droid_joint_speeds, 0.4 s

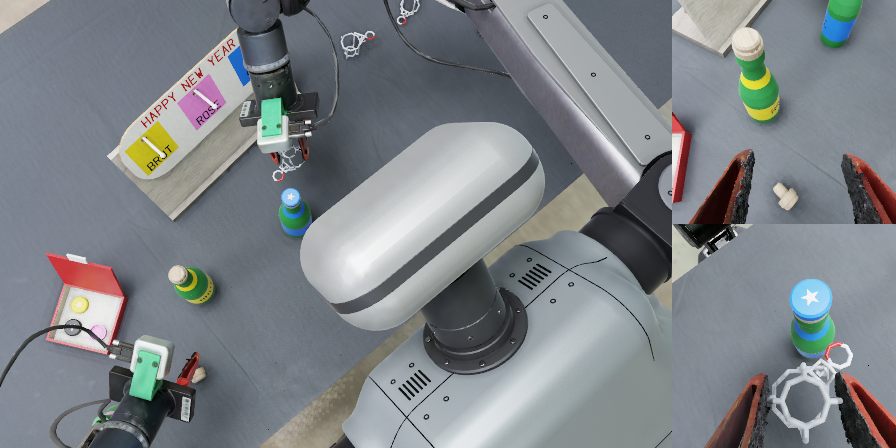R joints 35 164 -96 31 -86 -75, 383 -38 189, -55 26 -79, 59 80 -15, 33. L joints -16 83 -26 29 31 -8, 254 268 190, 40 -58 -71, -82 -57 0, 46. Camera 90 121 1064, 18 -15 -97, -64 -76 0

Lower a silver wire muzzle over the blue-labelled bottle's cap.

[0.02, 0.06, -0.06, 0.11, -0.01, -0.48, 1.00, 0.00, 0.00, 0.00, 0.00, 0.00, 0.00, 0.46]
